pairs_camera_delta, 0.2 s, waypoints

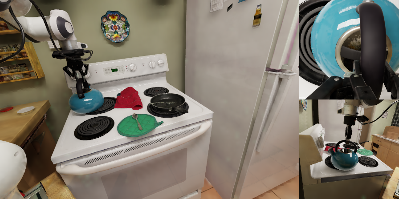R -405 -112 798, 8 90 43, -98 16 -14, 30. Camera 394, -9 -90 -43

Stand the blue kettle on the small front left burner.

position x=+1 y=-33 z=-26 rotation rx=-0.4 ry=-3.5 rz=-1.7 grip=-30
